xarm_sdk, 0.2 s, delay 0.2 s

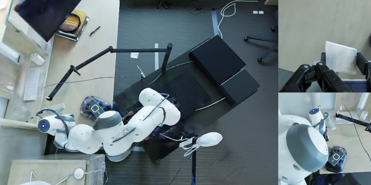R 534 -338 69, -10 -26 -96, -95 32 1, 56. Camera 197 93 1291, -16 -23 -96, -83 56 0
arm.set_servo_cartesian([534.0, -337.7, 68.9, 179.4, -16.0, -108.4])
arm.set_gripper_position(542)

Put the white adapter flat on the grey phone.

arm.set_servo_cartesian([458.4, -303.7, 95.6, 181.2, -17.2, -107.5])
arm.set_gripper_position(299)
